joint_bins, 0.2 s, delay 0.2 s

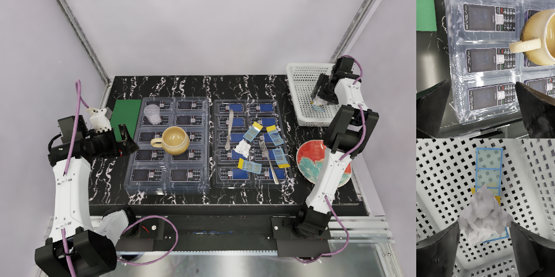R joints -19 138 122 -39 2 6, 547 -495 79, 54 -22 -81, -42 -91 -3, 62. L joints 21 58 52 -49 28 7, 242 316 180, 65 -27 -71, -4 -95 32, 84. Camera -122 9 856, 51 2 -86, 1 -100 -2

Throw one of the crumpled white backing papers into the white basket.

128 127 127 129 129 128 248 128 128 128 128 128 128 255
